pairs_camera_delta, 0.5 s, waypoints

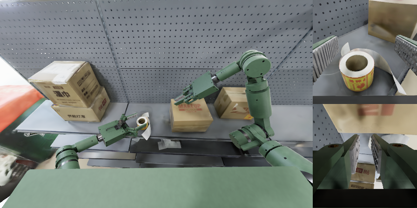R 118 -15 602, -60 41 68, -7 82 -56, 17. L -87 89 609, 74 -28 61, 64 57 -52, 80. Base. Head 0 49. Camera 609, -2 -67 -74

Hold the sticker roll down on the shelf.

R: position x=-94 y=+15 z=+26 rotation rx=-5.6 ry=-1.7 rz=-4.1 grip=+11 | L: position x=-31 y=+23 z=+8 rotation rx=+0.4 ry=-1.7 rz=-4.1 grip=+5 | base forward=+0 left=+0 turn_left=+0.1
